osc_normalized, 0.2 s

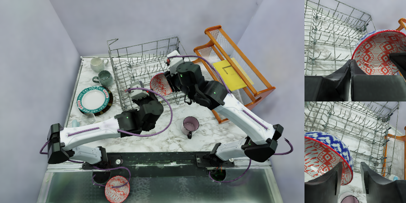R 292 -63 361, 84 34 -43, 48 -84 26, 34. L 247 39 331, 100 2 -8, 6 -86 51, 2. Camera -166 43 956, 50 -1 -87, -2 -100 1

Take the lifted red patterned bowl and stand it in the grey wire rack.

[0.001, -0.002, -0.003, 0.006, -0.006, 0.001, 0.43, 0.000, 0.000, 0.000, 0.000, 0.000, 0.000, 1.00]
